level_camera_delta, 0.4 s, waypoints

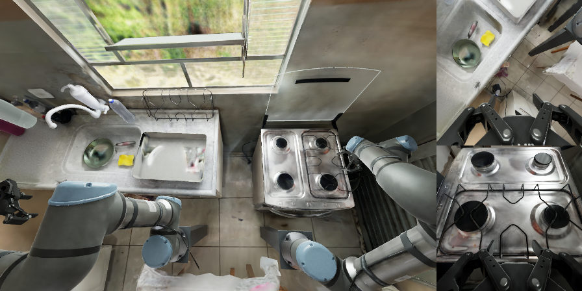R 628 1036 289, -42 91 1, 4 0 100, 87. L -829 700 31, 0 100 -1, 62 0 -79, 88. Camera 1083, -8 93 37, 100 8 0

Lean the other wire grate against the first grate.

R499501500501500500446 L500500500
